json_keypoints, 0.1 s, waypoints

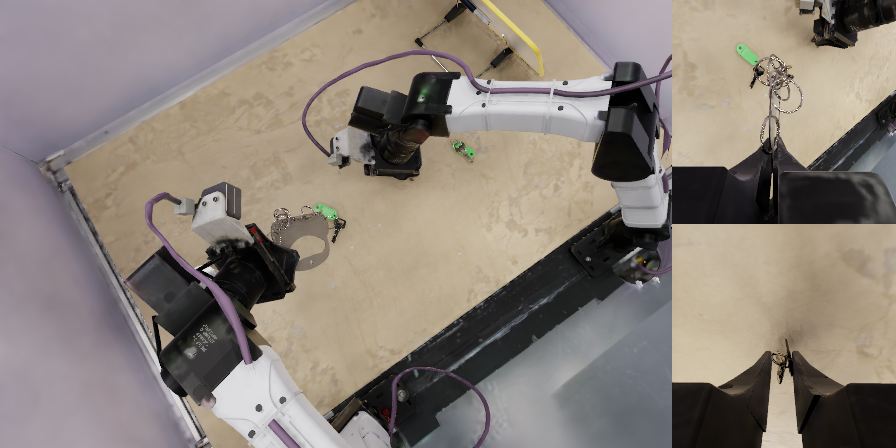R 340 -19 39, 5 15 -99, 86 -51 -3, 18. L 281 250 222, 42 -64 -64, -37 -77 53, 2. Camera 159 252 809, 20 -14 -97, -55 -83 0
{"right": {"points": [333.4, -36.0, 157.4, 323.5, -8.9, 39.4, 356.1, -28.1, 38.3]}, "left": {"points": [230.5, 326.4, 298.9, 277.3, 241.1, 227.8, 285.3, 257.9, 216.3]}}

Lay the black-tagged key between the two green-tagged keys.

{"right": {"points": [334.5, -30.4, 142.0, 330.4, -11.0, 22.9, 352.4, -24.7, 22.8]}, "left": {"points": [209.0, 309.4, 298.3, 255.7, 225.4, 225.8, 256.7, 240.0, 212.3]}}
